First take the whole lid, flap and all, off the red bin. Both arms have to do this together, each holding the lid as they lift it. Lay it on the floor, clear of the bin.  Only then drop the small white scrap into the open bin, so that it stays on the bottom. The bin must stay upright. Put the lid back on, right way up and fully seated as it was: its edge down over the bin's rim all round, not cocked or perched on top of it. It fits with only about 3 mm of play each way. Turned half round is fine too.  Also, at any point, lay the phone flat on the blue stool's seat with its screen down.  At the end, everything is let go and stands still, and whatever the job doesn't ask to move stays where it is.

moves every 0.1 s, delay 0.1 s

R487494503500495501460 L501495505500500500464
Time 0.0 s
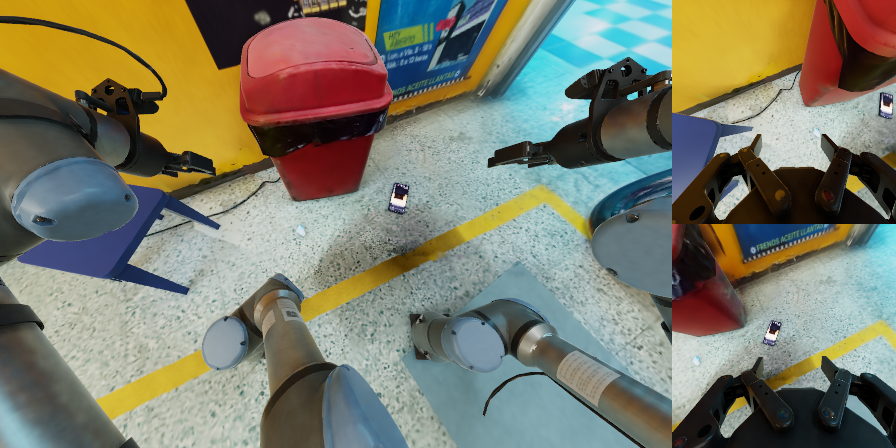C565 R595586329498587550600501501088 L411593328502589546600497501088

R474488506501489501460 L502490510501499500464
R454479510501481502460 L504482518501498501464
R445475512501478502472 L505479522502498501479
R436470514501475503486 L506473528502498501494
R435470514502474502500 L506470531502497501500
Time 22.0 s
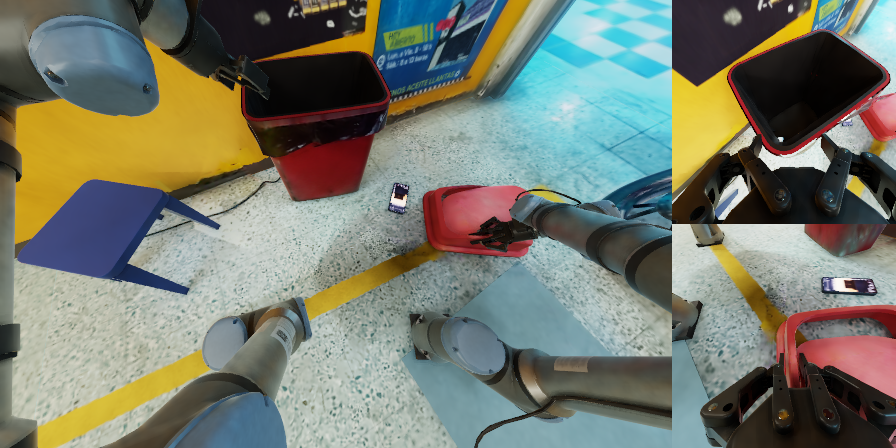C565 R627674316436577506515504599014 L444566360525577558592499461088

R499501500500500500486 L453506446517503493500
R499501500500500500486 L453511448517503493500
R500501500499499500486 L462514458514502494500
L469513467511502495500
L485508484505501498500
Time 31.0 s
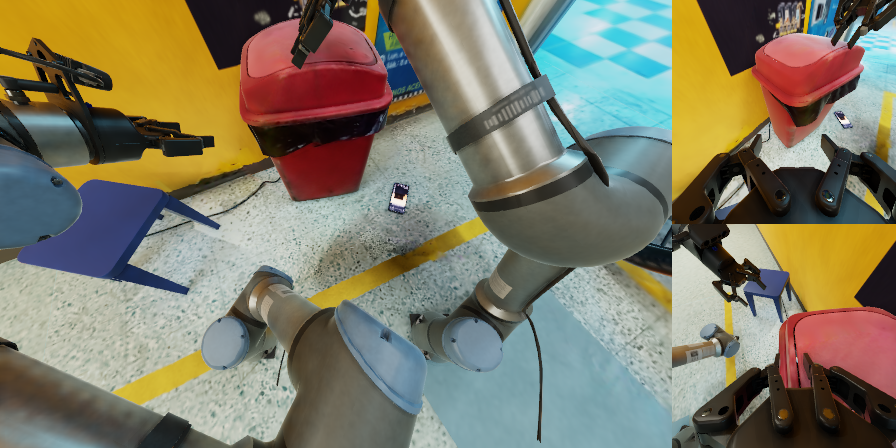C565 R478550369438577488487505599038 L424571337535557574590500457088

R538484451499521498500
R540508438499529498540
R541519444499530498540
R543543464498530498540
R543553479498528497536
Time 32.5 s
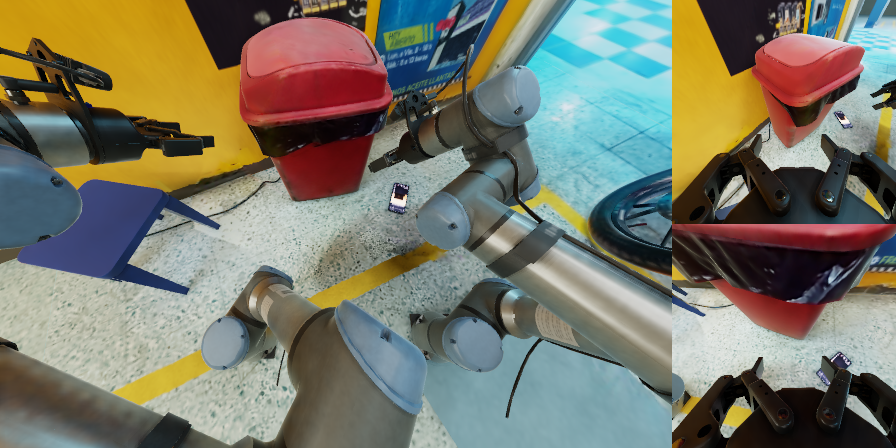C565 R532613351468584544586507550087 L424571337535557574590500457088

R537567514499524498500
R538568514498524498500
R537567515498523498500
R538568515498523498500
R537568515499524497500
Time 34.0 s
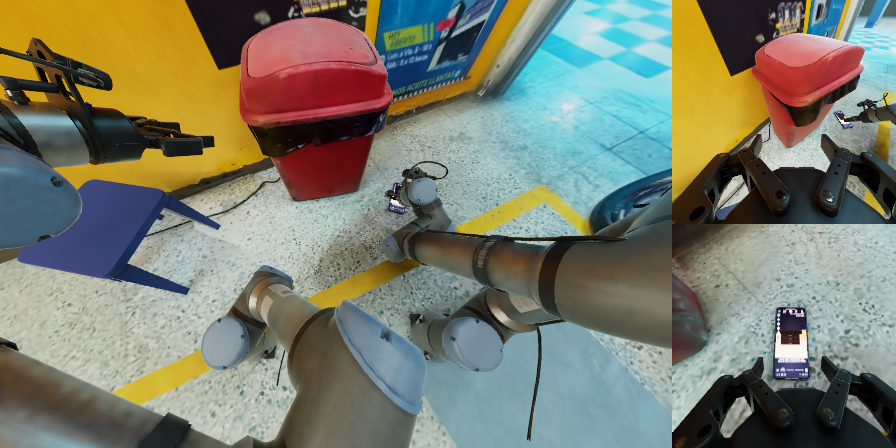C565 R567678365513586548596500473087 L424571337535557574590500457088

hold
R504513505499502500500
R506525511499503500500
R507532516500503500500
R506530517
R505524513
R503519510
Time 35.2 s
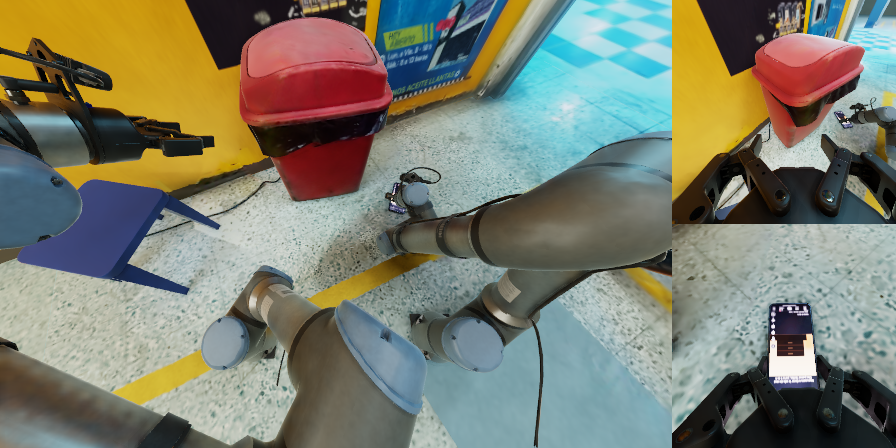C565 R570692372515587548595500470077 L424571337535557574590500457088

R500500501500500500460
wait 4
R500492500 L508506496493496495500
R500483500 L517512492486491491500
R498466498499501501490 L526519487479486487500
R497456497 L529521486477485486500
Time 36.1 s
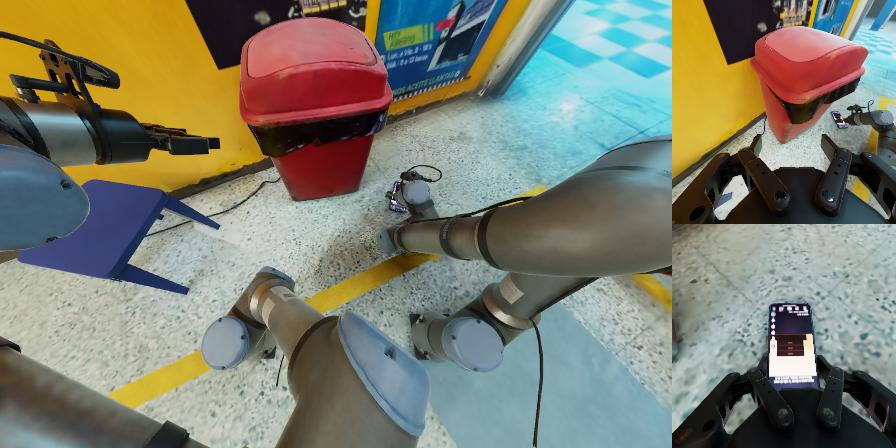C565 R570687372515587547595500470077 L429575335534564569593486466088

R482449483493507510490 L531523484474484484500
R469450471488512517490 L532523484474484484500
R457453460484517524490 L532523484473483484500
R456457458484518524490 L533523484474483484500
R455460457483518525490 L533523484473483483500
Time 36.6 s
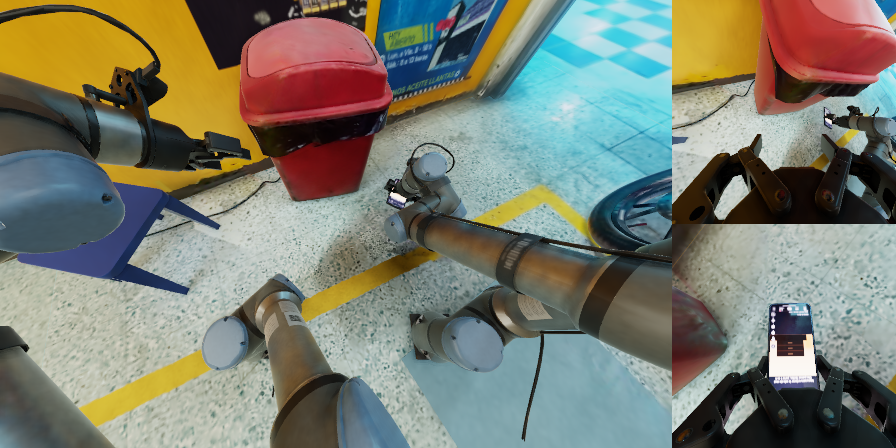C565 R558666359499596529586515451077 L443585328538579548589455503088

R455460457483518525490 L533522483474483484500
R456460457483518525490 L533523484473483484500
R456460457483518525490 L533522483473483484500
R456459458482518525490 L533524484473483483500
R456460458482518525490 L533523483473483483500
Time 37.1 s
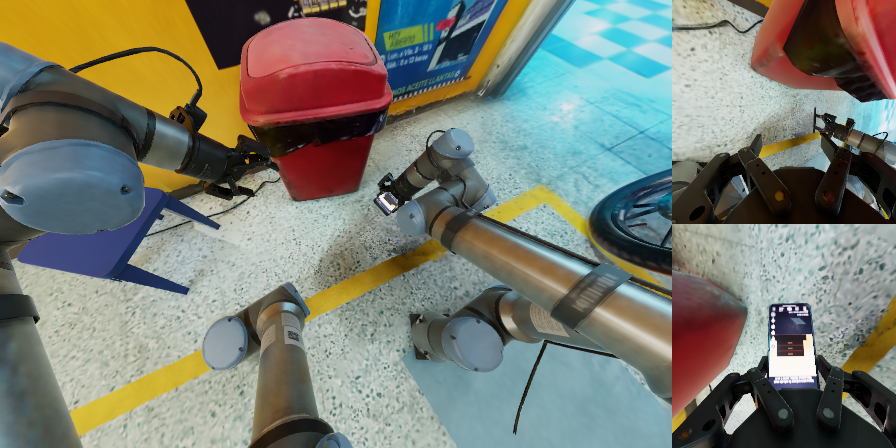C565 R538649339466594506559526424077 L458595320550583525569445547088

R457459457482518525490 L534523484473483483500
R457460457483518525490 L534522484473484483500
R456460457483518525490 L534523484473484484500
R455460457482518524490 L534523484473483484500
R456460457482518524490 L534522484473483484500
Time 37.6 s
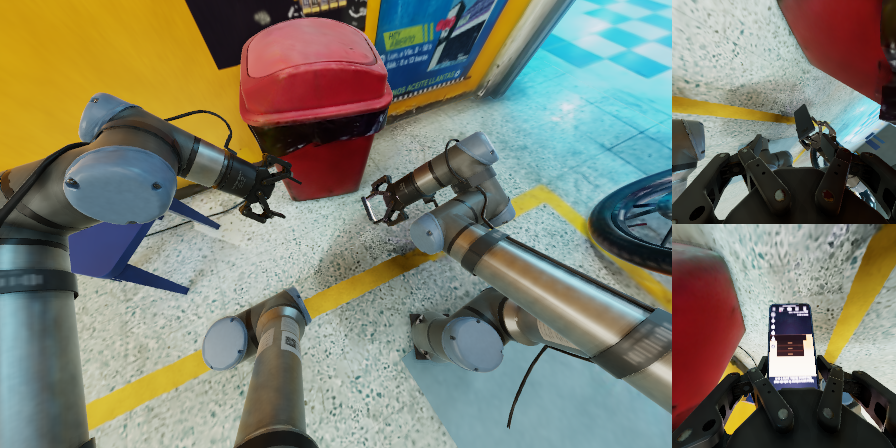C565 R518631320433574497525518405077 L474606313567574507538458582088

R456460457482517524490 L533522484474483483500
R463466463485515521490 L532521485474484484500
R469471468487512518490 L532521485475484484500
R483484483493507510490 L529518487477486486500
R493493492497503504490 L526517487479487487500
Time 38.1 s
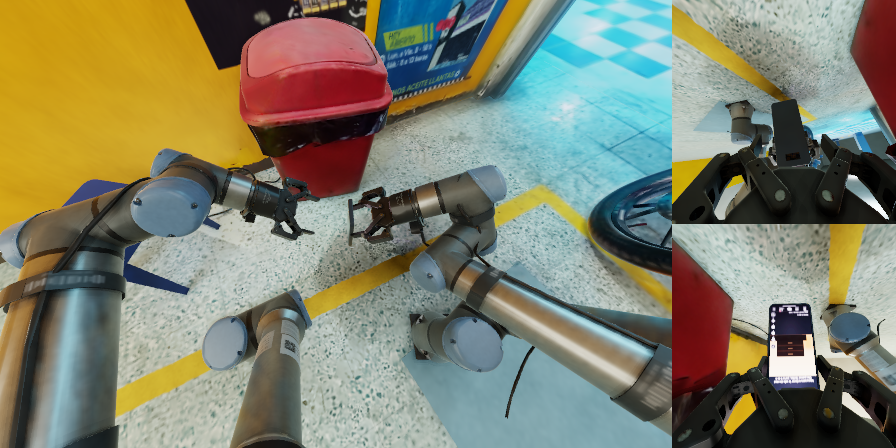C565 R503616305413550499500500400077 L488615307583556500507489599088

L515510492487492493500
L507505496495496497500
hold
hold
hold
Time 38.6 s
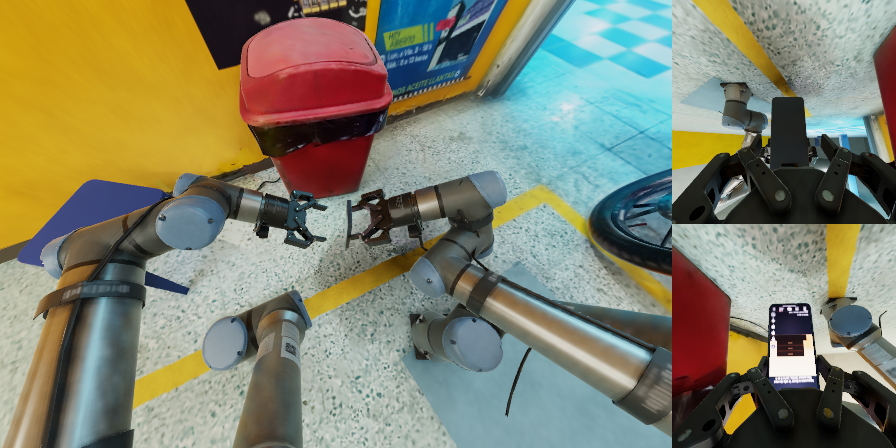C565 R503616305414550500500500400077 L492618305587550500500500600088

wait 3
L511506499
L522512498
L532517497499501499500
L532518499
L527515499
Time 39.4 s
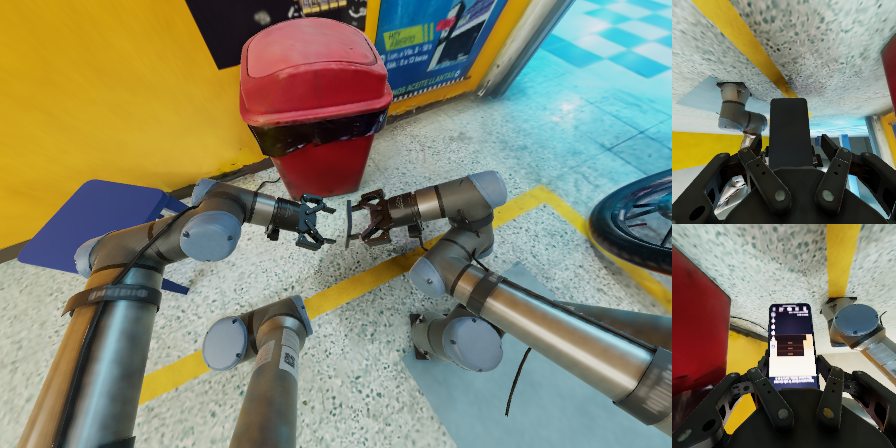C565 R503616305414550500500500400077 L501623304587550500500500600088

L522512499
L511506499500500500460
L506503500500500500460
L500500500500500500460
L500500500499500500460
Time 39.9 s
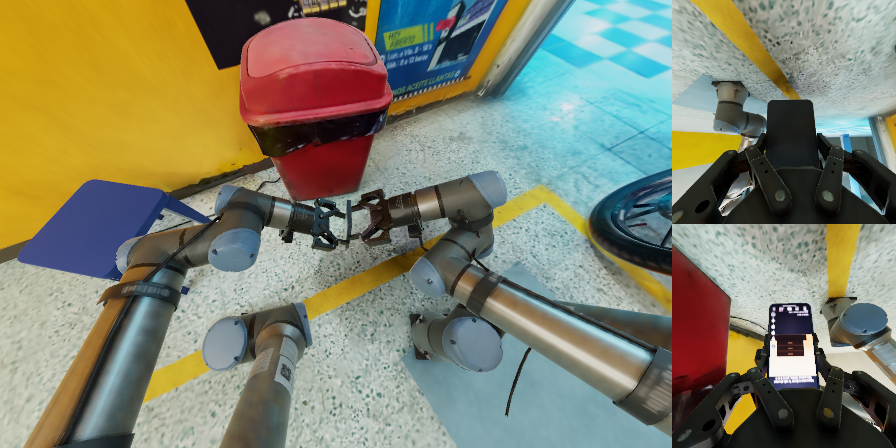C565 R503616305414550500500500400077 L506626304587550500500500600077

L500500500499500500460
L500500500499500500460
hold
hold
R500500500500500500514
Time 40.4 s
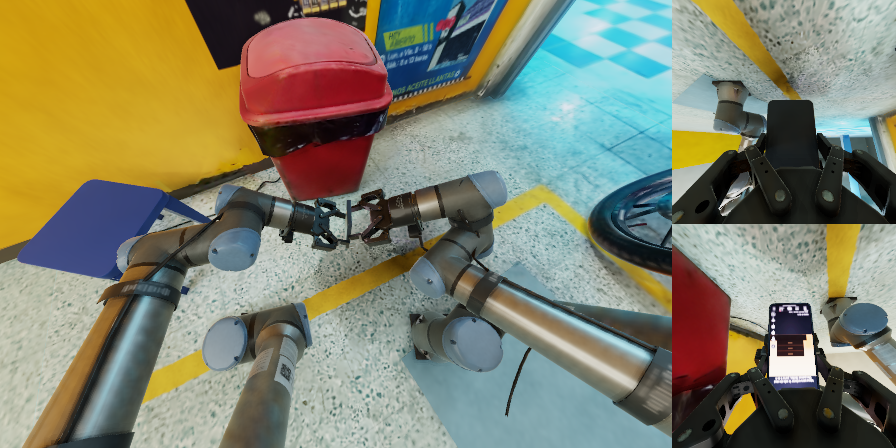C565 R503616305414550500500500400077 L506626304587550499500500600077

R500500500500500500511
R500500500500500500511
R500500500500500500507
hold
hold
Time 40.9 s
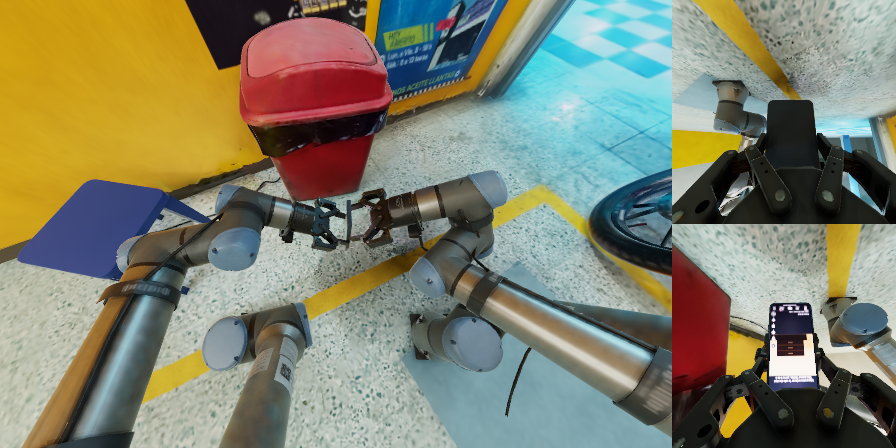C565 R503616305413550500500500400087 L506626304587550499500501600077

R508496500 L486497500
R517491500 L473493500501500501490
R529483500 L450488501502501506490
R534480500 L438485502502501510490
R532481500 L427483503503502515490
R527485500 L426483502504503518490
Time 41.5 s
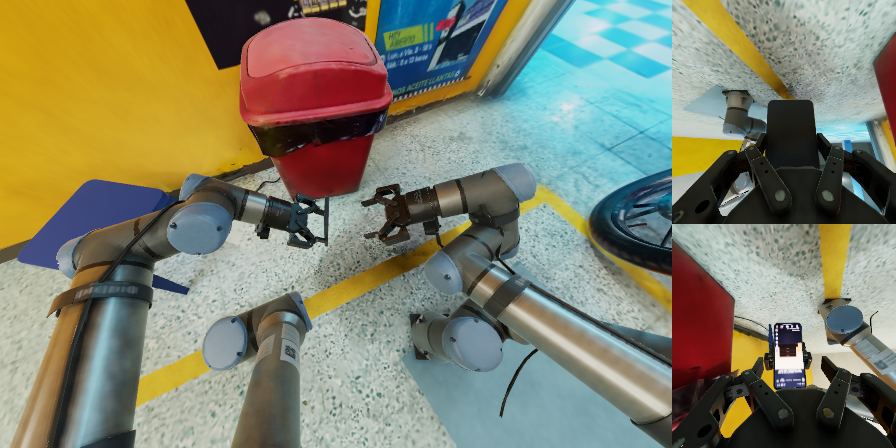C565 R514609305413550500500500400087 L485621305581558499502499600077

R515492500 L424482502504504520490
R507496500 L424482502504504520490
L423483503503503519490
L424485503504504520490
L423486503503503520490
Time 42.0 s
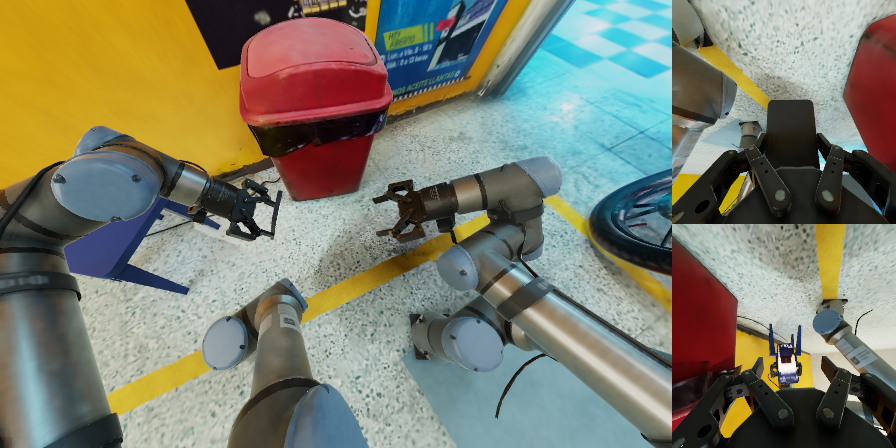C565 R518607305413550500500500400087 L450613306559581499508495600077

L423487503504504520490
L422489503504503519490
L422491504504504519490
L421492504504503520490
L422493504503504520490
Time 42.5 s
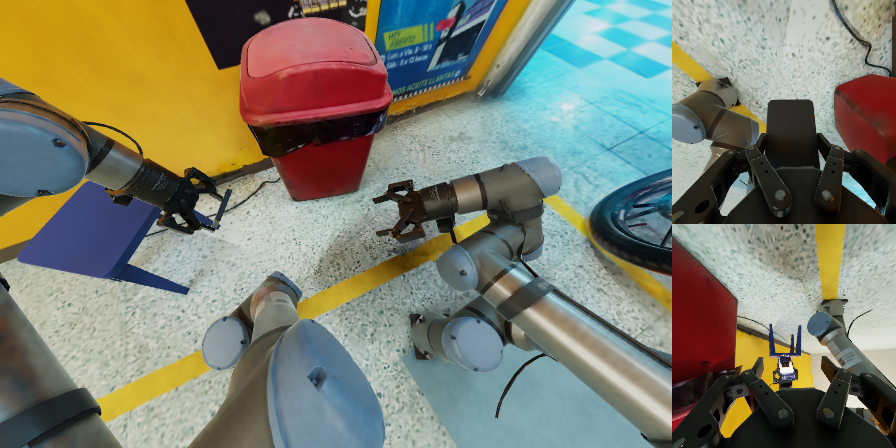C565 R518607305413550500500500400087 L415608307532595502516493598077

L421495504504504520490
L421497504503504520490
L421498504504503520490
L422499504503503519490
L422500504504503519490
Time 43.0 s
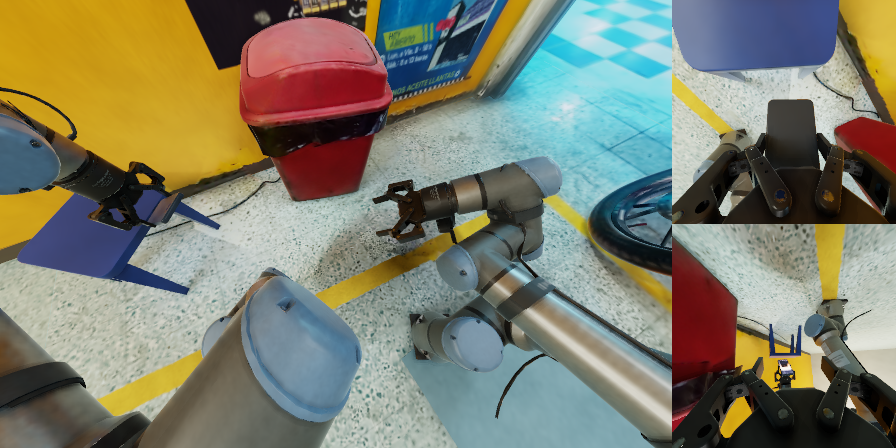C565 R518607305413550500500500400087 L379606308501600507524494597077

L422501504503504519490
L422501504504504520490
L421501504503504519490
L421501504504503519490
L422501504503503519490
